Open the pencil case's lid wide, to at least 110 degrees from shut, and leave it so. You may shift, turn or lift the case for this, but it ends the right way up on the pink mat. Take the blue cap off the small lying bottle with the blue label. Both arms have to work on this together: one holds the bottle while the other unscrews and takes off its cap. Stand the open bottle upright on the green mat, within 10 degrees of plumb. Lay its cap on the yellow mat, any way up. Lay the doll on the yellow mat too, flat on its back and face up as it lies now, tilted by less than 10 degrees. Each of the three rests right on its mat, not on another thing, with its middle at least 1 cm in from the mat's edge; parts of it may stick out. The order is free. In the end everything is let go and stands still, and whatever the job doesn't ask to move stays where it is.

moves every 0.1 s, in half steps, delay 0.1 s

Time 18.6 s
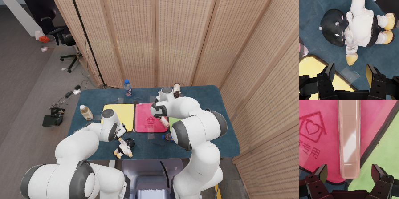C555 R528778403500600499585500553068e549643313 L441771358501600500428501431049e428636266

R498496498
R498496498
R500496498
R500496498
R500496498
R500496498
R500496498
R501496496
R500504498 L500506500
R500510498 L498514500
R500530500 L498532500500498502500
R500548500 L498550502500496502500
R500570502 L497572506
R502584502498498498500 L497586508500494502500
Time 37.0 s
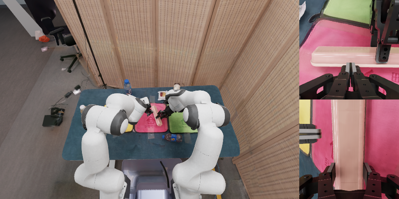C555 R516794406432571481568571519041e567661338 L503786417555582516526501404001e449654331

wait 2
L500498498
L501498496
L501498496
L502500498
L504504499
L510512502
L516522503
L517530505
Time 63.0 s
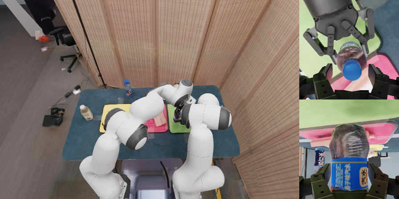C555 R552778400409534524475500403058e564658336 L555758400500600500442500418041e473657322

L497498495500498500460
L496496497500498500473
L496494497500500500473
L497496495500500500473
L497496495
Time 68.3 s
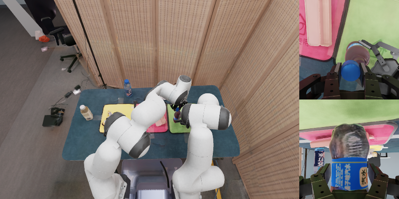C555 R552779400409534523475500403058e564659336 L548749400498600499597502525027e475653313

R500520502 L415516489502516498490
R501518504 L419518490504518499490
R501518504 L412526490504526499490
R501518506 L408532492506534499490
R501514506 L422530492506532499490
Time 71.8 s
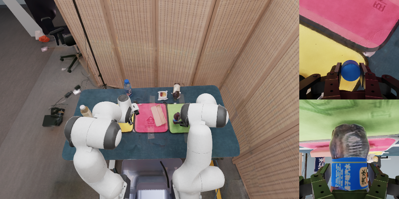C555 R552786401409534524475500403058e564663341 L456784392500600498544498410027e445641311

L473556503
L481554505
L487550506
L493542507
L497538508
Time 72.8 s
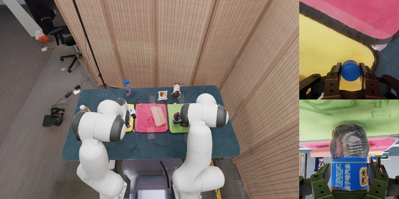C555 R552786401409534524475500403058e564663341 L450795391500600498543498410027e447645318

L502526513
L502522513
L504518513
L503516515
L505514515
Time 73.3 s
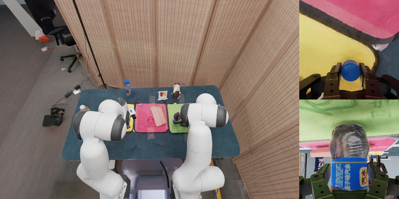C555 R552786401409534524475500403058e564663341 L450797390500600498543498410027e448646320

L503514515
L504514513
L503512509
L501506506
L501502504
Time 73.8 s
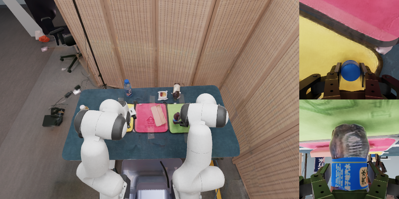C555 R552786401409534524475500403058e564663340 L451799392500600500542500409027e448647322

hold
L500496500
L500496498
L498496498
L500496498
L500496498
L501496496
L501496496
L501496496
R500498500500500502528 L501496496500500500530
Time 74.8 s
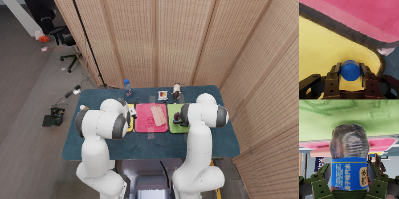C555 R552786400409534524475500403058e564663340 L451799392500600500542500409027e449647322

R500498500500500502528 L501496496500500500530
R500498500500500502528 L501496496500500500530
R500498500500500502520 L501496496500500500520
R500498500500500502508 L501496496500500500508
L501496496
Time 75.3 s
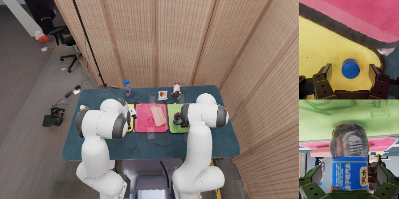C555 R552786401409534524475500403085e564663340 L451799393500600500542500409057e449647322

L501498496
L499498496
L499500496
L499500496
hold
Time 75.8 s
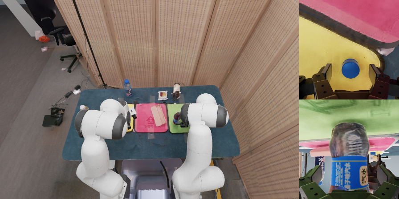C555 R552786400409534524475500403085e564663340 L451799392500600500542500409057e448647322

hold
R509500497 L500492500
R515498497 L500486500
R532490490 L500468500
R550484484 L498454498
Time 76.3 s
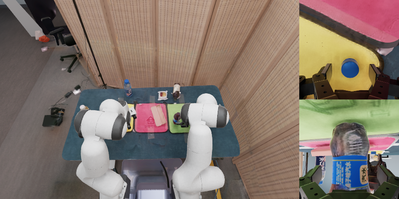C555 R553785400409533525474500403085e565663340 L451798392500600500542500409057e448646321

R569476478 L496434497
R578470473498494498500 L497424495
R561474478498494498500 L497438495
R552476483498492498500 L497440493
R541482485498492498500 L497448493
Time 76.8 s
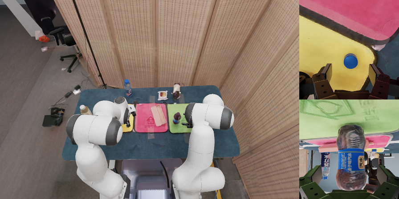C555 R566781397410533528471501404085e570662338 L451786393501600501541500409057e444642312

R535486486496490497500 L495452493
R524490488496490497500 L497466495
R518494489496492497500 L494470497
R514496490496492497500 L494474497
R510496492496492497500 L492476499
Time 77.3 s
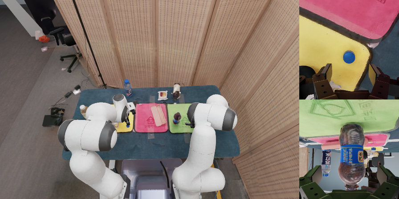C555 R571779396410532528471501404085e572661338 L451780392502600500541500409057e440639307

R510496492496490497500 L494478499
R510496492496490497500 L494478499
R510496492496492497500 L494484499
R507498493496492497500 L494484501
R505498493494492497500 L492482501
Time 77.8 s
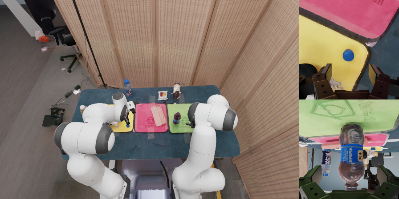C555 R572779396409532527471501404085e573661337 L452776392502600500541499409057e439638304

R505498493494492497500 L492484501
R503498492494492497500 L492488501
R505498497496494497500 L491492503
R502498498 L491496503499496506500
L492498501499496506500
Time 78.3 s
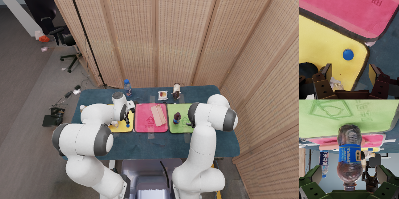C555 R572778395409534524474500403085e573661337 L451774392502600500541499409057e438637302

L493498503
L497498504
L499498504
L499498504
L501498504
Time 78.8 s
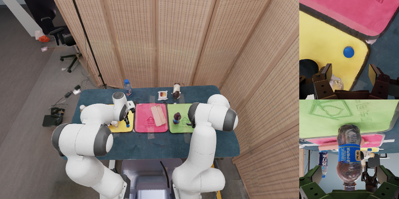C555 R572778395409534523475500403085e573661337 L451774392500600500543500410057e438637302

L501498504
L501498504
hold
hold
hold
hold
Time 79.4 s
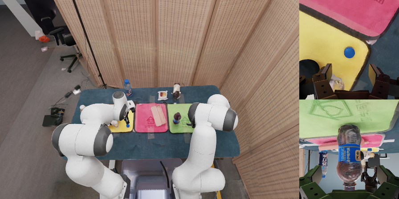C555 R572778395409534523475500403085e573661337 L451774392500600500543500410057e438637302

hold
hold
hold
hold
hold
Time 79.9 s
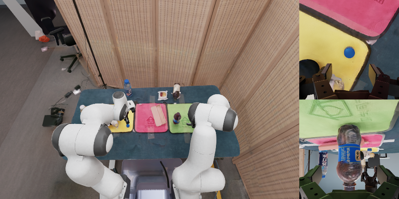C555 R572778395409534523475500403085e573661337 L451774392500600500543500410057e438637302

hold
hold
hold
hold
hold
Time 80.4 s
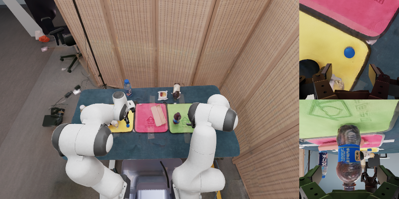C555 R572778395409534523475500403085e573661337 L451774392500600500543500410057e438637302

done
